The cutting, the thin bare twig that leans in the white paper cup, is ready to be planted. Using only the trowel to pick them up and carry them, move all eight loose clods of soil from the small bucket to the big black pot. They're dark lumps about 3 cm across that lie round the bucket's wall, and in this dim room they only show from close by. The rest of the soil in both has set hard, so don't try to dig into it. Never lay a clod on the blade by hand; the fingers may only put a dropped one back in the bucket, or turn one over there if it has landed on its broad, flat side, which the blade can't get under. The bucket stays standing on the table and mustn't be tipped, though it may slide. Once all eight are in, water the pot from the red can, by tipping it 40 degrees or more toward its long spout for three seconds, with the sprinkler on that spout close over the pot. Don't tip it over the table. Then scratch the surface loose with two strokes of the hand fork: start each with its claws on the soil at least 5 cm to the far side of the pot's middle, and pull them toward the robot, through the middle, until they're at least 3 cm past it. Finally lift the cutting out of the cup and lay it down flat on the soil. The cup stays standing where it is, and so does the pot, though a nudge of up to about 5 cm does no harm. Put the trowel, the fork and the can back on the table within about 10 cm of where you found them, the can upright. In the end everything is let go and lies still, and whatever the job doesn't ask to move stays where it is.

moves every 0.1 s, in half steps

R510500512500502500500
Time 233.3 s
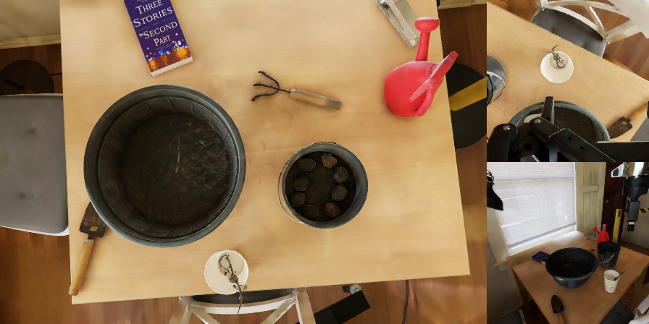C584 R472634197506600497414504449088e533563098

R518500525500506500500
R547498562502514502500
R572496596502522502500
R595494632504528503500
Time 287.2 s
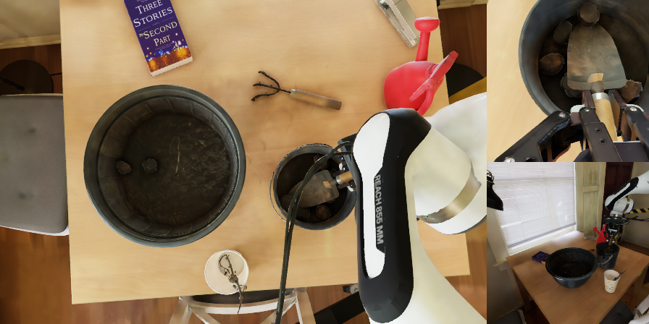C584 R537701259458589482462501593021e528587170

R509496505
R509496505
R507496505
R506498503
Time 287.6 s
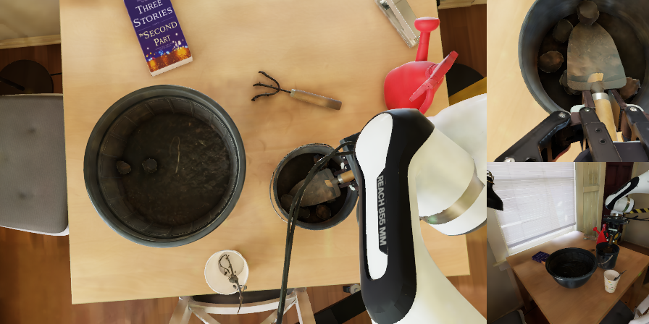C584 R538701260458589483463500593021e528587170

R504500501
hold
hold
hold
hold
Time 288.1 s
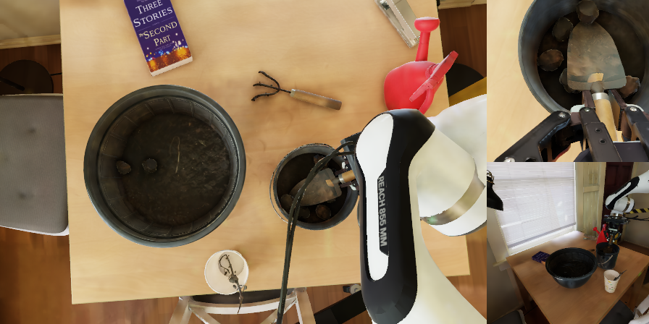C584 R538701260459590483463500593021e528587170

hold
hold
R502494502
R502488502498500502490
R506482503
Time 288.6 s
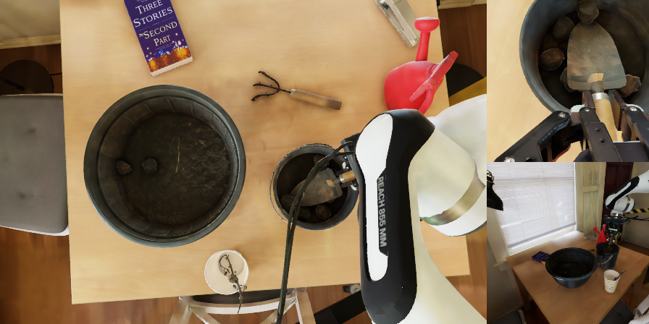C584 R538700260459590483463500593021e528586169

R507478505
R511478506496500499490
R515478508498500498490
R511482508499500496490
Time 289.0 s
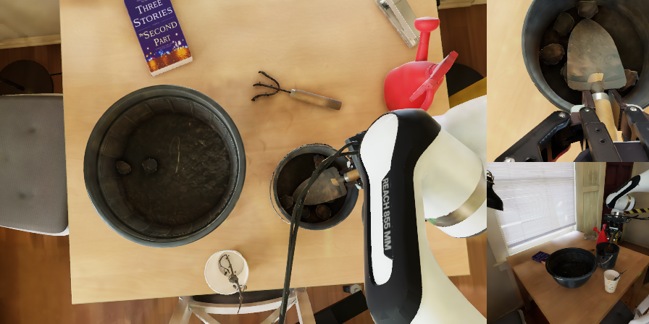C584 R540699260460590484462500593021e528586169

R509486507499500494490
R499494504499500492490
R491500503500502490490
R490502502499504492490
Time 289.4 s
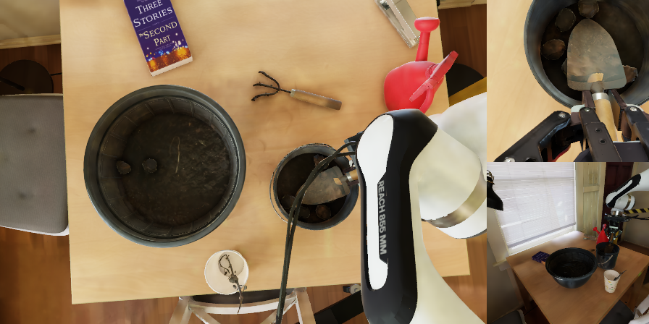C584 R541698261464592484461500592021e528585168

R492502501499504494490
hold
hold
hold
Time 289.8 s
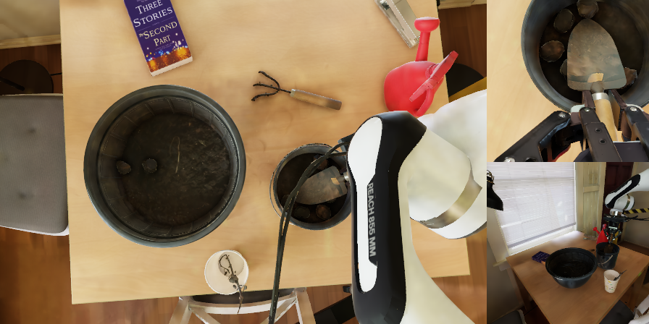C584 R540698261465592484461501592021e527585168

hold
hold
hold
hold
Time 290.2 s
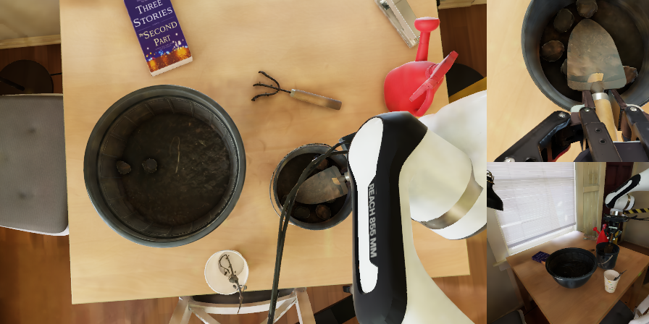C584 R540698261465593485463502593021e527585168

R498504500
R498508498502500498490
R497510495
R495512495
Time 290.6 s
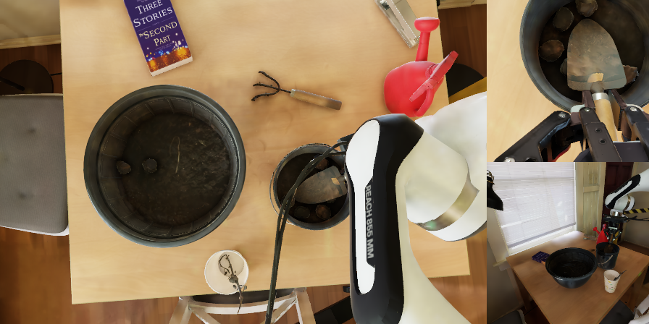C584 R540699260466593485463501593021e527585167

R489512494
R487510494500498502490
R485510490
R486508488499500504490
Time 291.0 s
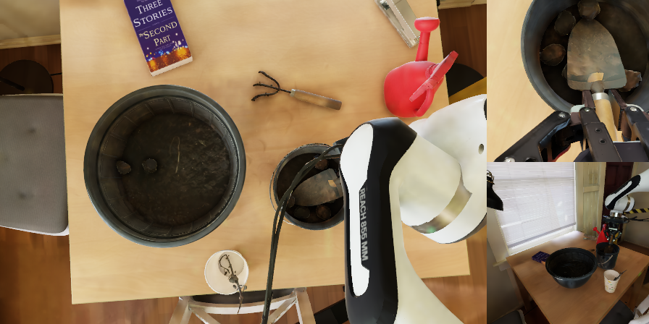C584 R539700259466593485463502593021e526584167

R488506486
R488502484
R483502491499500506490
R478504499499498508490
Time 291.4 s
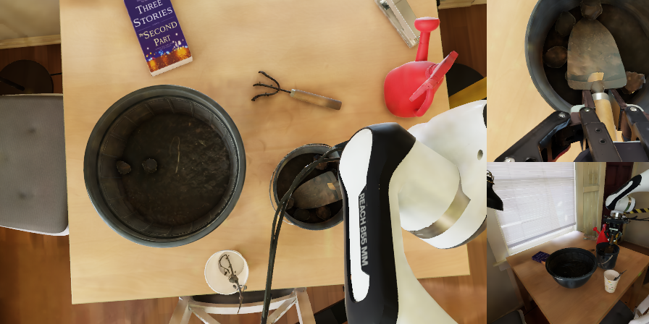C584 R539700258466593485463501593021e526583166

R473506506497498510490
R468508511497498510490
R468508509496498512490
R472508508496500514490
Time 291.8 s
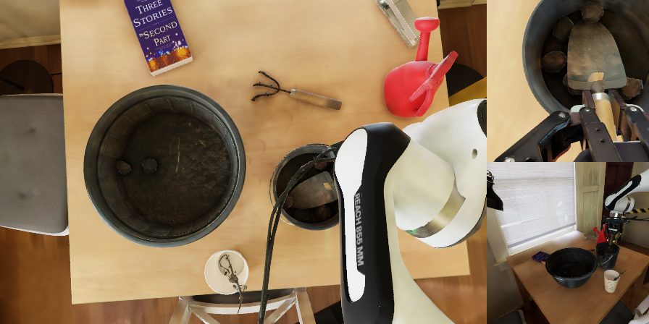C584 R536700258465593485462501593021e526583166

R483508504494500513490
R488506498494500513490
R488506498494500513490
R490504502496500512490
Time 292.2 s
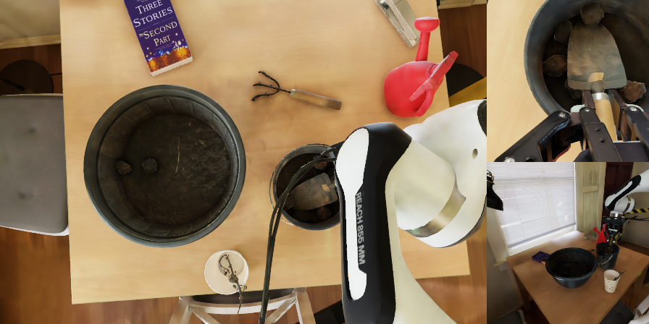C584 R536700257464592484463502593021e526584166

R489504504498500512490
R489504506498500512490
R489504506498498512490
R489504506498498510490
R493504507499498508490
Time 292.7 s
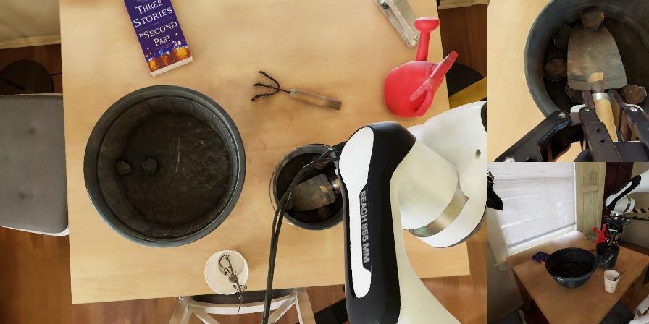C584 R535701257461591483464501593021e526584167

R497502510499498506490
R498500510
R499500508
R499500506
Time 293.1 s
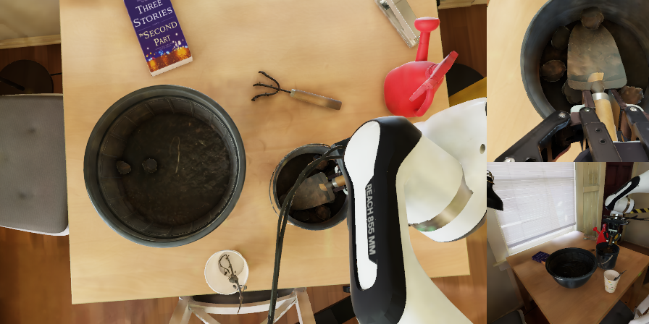C584 R535701258459590483463501593021e527585168

hold
hold
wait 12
R506496499497500504490
R510494502495500507490
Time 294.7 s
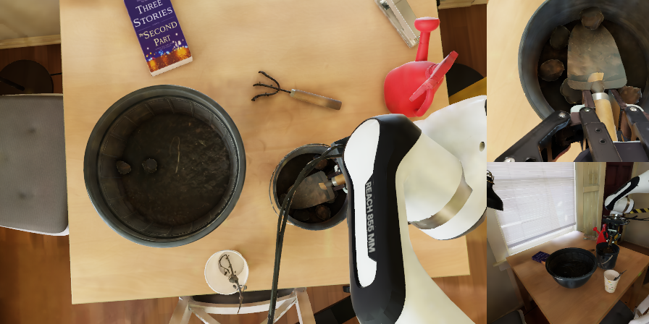C584 R535701258459589482463501593021e527586169

R512492502492500513490
R511492508491500519490
R508496513490500523490
R506500515490498527490
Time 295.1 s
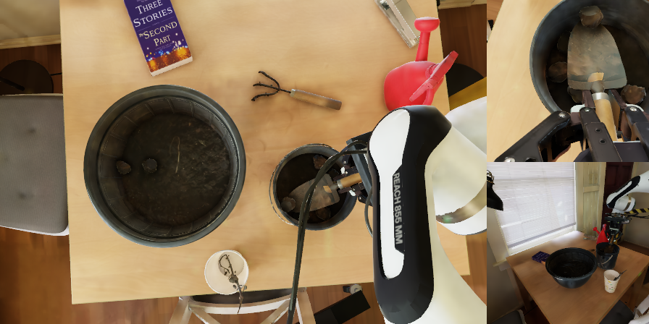C584 R537698257451585479464503593021e530588170

R504502517490498527490
R503504519490498529490
R505504521492498529490
R507502521492496529490
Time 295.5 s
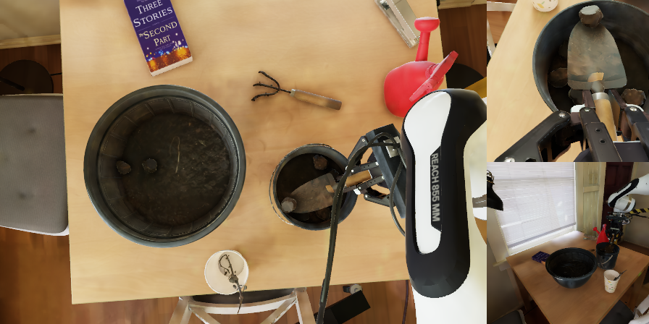C584 R538698257441576475464503593021e536594175

R511500524492496527490
R513498524492496525490
R513484524493498521490
R511470522495498519490
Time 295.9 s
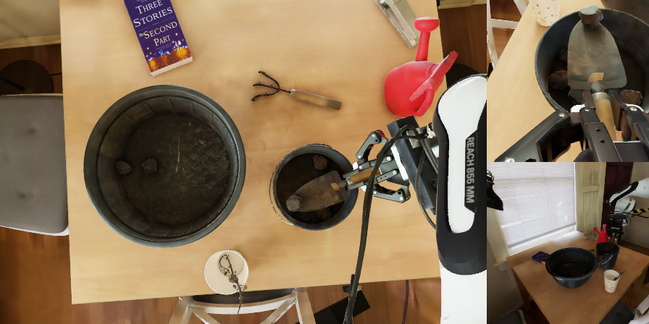C584 R541696258433568471463503593021e541600178

R505466519496498516490
R501464518496498512490
R498478516497498508490
R494492513
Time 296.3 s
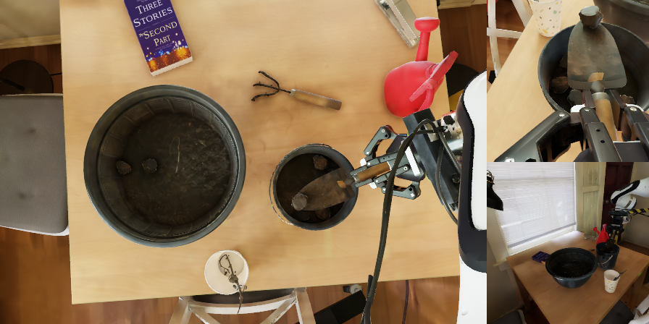C584 R542690259430564470462501592021e544603179

R492502511
R492506511
R493506509
R495504509
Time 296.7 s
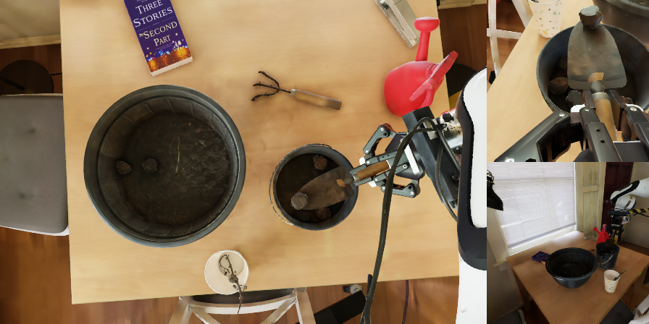C584 R542690260429564469461502592021e545604180

R495504507
R497502506
hold
hold
